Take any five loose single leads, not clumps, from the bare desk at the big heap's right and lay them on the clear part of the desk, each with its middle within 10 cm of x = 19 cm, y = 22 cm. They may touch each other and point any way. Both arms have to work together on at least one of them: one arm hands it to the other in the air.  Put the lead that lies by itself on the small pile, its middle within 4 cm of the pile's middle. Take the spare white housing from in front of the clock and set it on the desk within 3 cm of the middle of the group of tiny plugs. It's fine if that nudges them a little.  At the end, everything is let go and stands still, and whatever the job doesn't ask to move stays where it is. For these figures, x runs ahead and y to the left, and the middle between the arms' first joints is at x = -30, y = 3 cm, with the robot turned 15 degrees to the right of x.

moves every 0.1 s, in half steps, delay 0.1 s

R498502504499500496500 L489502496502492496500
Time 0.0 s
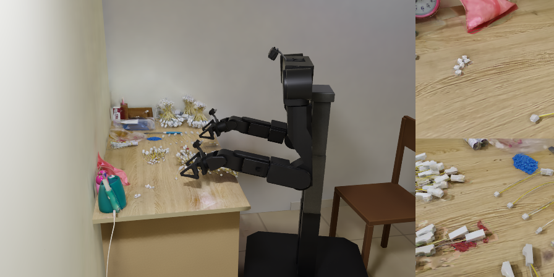C520 R493675754408536515515498599099e613673747 L476676642408536516517500598099e592673613

R496502508498502491500 L478502492502484493500
R493500514497502487489 L461500491505476491489
R490494519497502487489 L447504492508470488489
R487492529497502484486 L443508488508468485486
R490494532497502481491 L444514486509468482492
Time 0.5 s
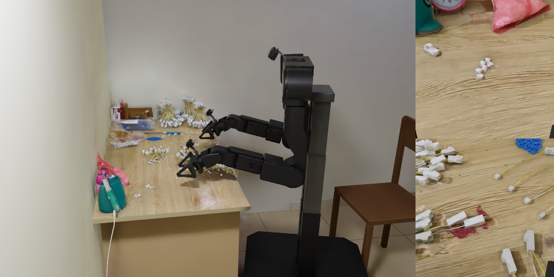C520 R493679755415551513515500599084e609673749 L468677637410544498496497600084e584674621

R487492534499504483487 L444514486506468482488e421494540
R487496532497504481492 L443516491507468484492e416490531
R487496529496504480487 L444516495504472483488
R487500532496504480491 L445518496506470482492
R488502533496504480487 L446518501509470482488
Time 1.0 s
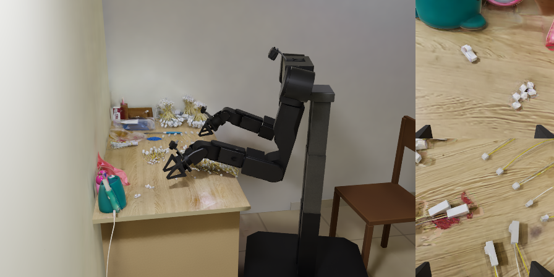C520 R492678760426566512516500599063e602672753 L456678631420554475467495594066e567672629

R490506535496504477491 L445520496509470480492e407468523
R488504533496504480487 L448520491507468481488e404462510
R487502532496504483491 L449516495502476483492
R492504525497504487500 L464514494501484486500
R492502522499502490494 L473516496503486487493
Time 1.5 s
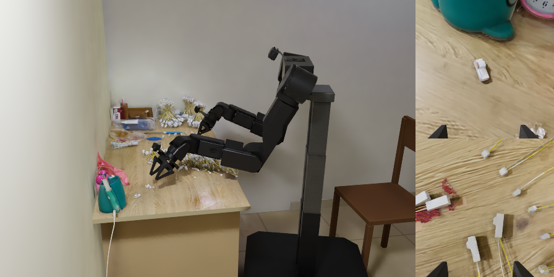C520 R490679765440579511518500598043e593670758 L444679628436565459443495582047e547665635

R496504517499502490494 L479518494503486487492e452472498
R494502518499502493500 L476512499504488489500e451470494
R493500514 L474504501501492492500
R495502512499502496500 L481504493499492493500
R496502514499502493500e491488526 L485508494501492492500
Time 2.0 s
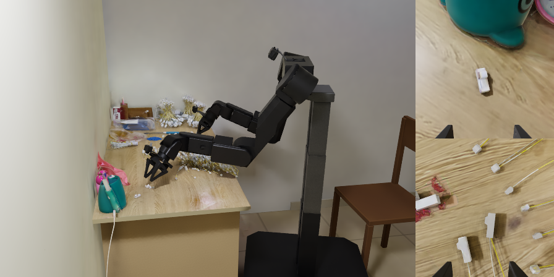C520 R490680767446584510518500598037e589669760 L439681627446570454433498574040e536658636

R493500514e490488529 L486510493501490492500
R496500514503500495500 L485506494502490493500e464472491
R495502504 L487504500502494496500e470476489
R494500502 L491500495495500497500
R495500504 L496502495
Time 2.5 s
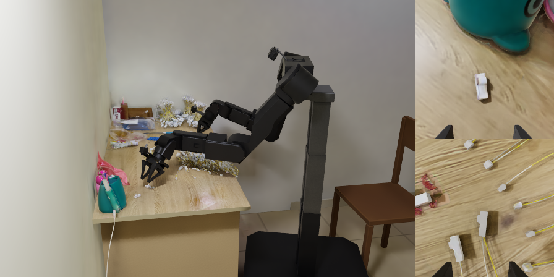C520 R490680769449585510519500598037e588667763 L437682625452573451428499570040e531654635

R497502503
R497502503 L496498498
R497500503 L496496498
L496498498
hold
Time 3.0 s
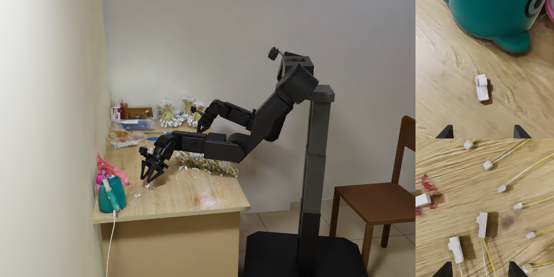C520 R489680769449586510519500598037e588667763 L437682625452573451428500570040e530654635

hold
hold
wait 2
R490510503497504497494 L489504483503494497500
R481518508498508494494 L478508471505488496500
R483516504498506494500 L481504474503490497500
